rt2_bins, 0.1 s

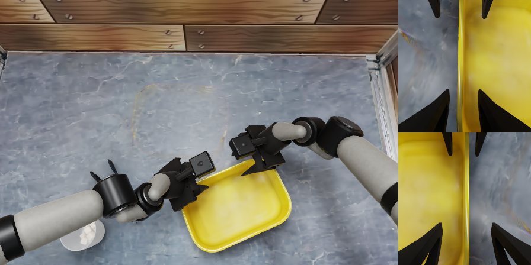R 427 -98 71, -32 57 -76, 90 42 -6, 52. L 379 -4 67, 21 -61 -76, -91 -41 8, 30. Camera 254 -24 777, 33 4 -94, 4 -100 -3

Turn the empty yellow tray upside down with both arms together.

0 127 129 127 127 128 128 141 128 127 126 128 128 128 169
